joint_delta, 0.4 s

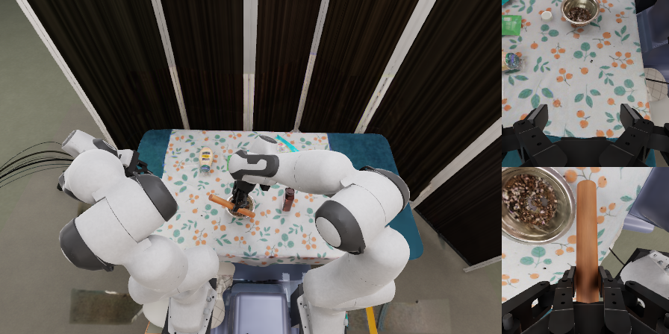R joints 6 6 31 -135 37 127 39, 315 113 165, -39 35 -85, -90 -35 27, 25. L joints 24 -7 19 -136 -22 108 95, 346 456 232, 2 -50 -86, -100 -5 0, 85. Camera -169 35 1176, 56 2 -83, 6 -100 2

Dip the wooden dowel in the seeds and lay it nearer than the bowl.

R546434538432359566838475 L500500500500500500500501
